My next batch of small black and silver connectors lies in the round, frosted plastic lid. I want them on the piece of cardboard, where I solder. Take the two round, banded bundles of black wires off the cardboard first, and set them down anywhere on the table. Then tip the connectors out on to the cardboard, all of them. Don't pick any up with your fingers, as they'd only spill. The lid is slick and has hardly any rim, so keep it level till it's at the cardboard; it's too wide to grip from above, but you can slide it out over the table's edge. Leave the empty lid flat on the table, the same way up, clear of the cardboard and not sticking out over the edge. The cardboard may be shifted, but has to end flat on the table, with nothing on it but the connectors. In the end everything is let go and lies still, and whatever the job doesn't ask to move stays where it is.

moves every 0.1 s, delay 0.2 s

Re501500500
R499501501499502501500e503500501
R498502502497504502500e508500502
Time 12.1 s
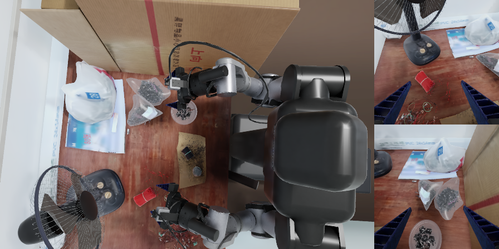C586 R480738302421561493494502600104e585731304 L471735194419556518521498598104e577732175

R498505503495505503500e512500504
R497507504494507504500e516500505
R498509504493508504500e519499505
R499509503491508505500e522499506
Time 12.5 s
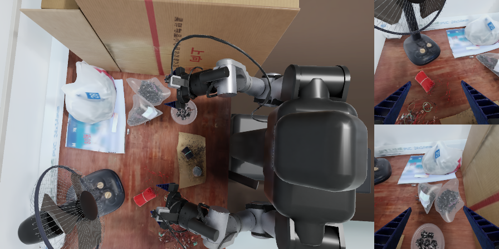C586 R479739303418557495500508600104e589731305 L471735194419556518521498598104e577732175

R501510502490509506500e525498506
R503511501488509507500e528496506
R505511498486508507500e529495507
R508512497486507507500e530493507
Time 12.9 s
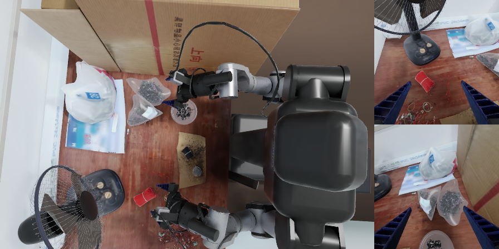C586 R478742304413548499512524596104e598730307 L471735194419556518521498598104e577732175

R511511493485506507500e531491506
R515512491482506506500e532490505
R517511488481505507500e532488505
R521511486481503507500e532486505
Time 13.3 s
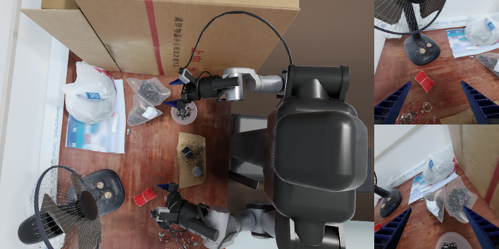C586 R482745302407538499518548586104e611727310 L471735194419556518521498598104e577732175

R525510483480502505500e531484504
R527507482478502505500e529483504
R529505480478501505500e528482503
R532505480478500503500e527481502
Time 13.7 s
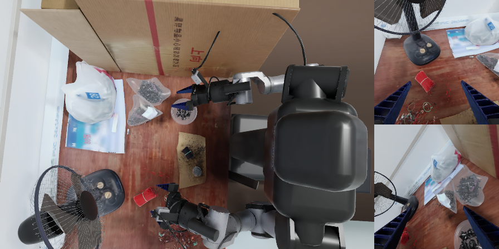C586 R490748296404527494516574566104e623721312 L471735194419556518521498598104e577732175

R532502480479499503500e525481502
R532499481479499502500e522481502
R532498481480498501500e520481502
R530497483482498501500e517483501
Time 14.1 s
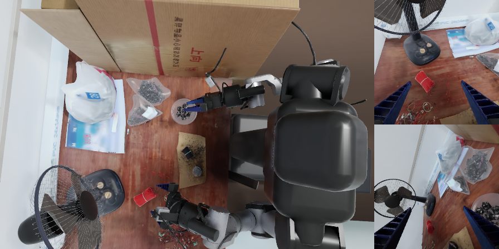C586 R503748288402517487511592538104e634714313 L471735194419556518521498598104e577732175

R527497485484498501500e515485500
R523496487486499501500e512487500
R519496490489499500500e509489500
R515497492492499500500e507491500
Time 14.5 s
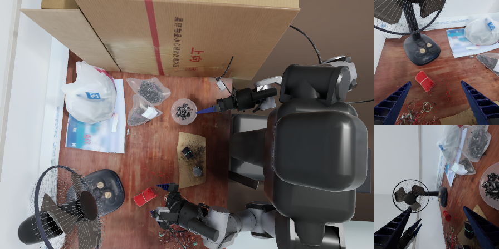C586 R514745282402511481508599512104e641707313 L471735194419556518521498598104e577732175

R509499496495499500500e504495500
R503501498e501498500
hold
hold
